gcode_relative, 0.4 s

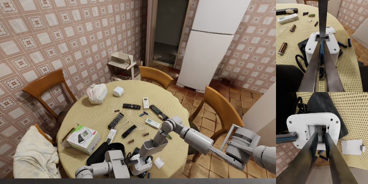R 343 -47 58, -13 31 -94, 39 -86 -34, 15. L 317 15 78, 33 -73 -60, -91 -41 0, 0. Base. Camera 56 -1 879, 75 0 -66, 0 -100 0

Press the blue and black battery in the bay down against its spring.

T1 G91 G1 X1.8 Y3.3 Z2.4 A0.0 B0.0 C0.0 S0.0
